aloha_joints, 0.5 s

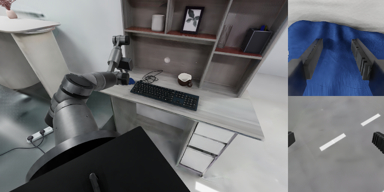R joints 113 -78 -85 -77 15 52 -8, 662 -402 -149, 76 -2 -65, -2 -100 1, 92. L joints -141 -47 62 -52 -5 100 13, 472 871 25, 21 14 -97, 57 -82 1, 34. Torso joints 400. Base. Head 57 39. Camera 115 49 540, 43 65 -63, 84 -54 1
[-2.461, -0.823, 1.087, -0.911, -0.090, 1.753, 0.225, 0.37, 1.971, -1.358, -1.484, -1.351, 0.268, 0.916, -0.142, 1.00, 0.400, 0.000, 0.000, 0.000, 1.000, 0.680]

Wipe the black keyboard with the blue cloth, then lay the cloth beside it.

[-2.509, -0.811, 1.088, -1.066, -0.074, 1.910, 0.233, 0.63, 1.971, -1.358, -1.484, -1.351, 0.268, 0.916, -0.142, 1.00, 0.400, 0.000, 0.000, 0.000, 0.999, 0.680]
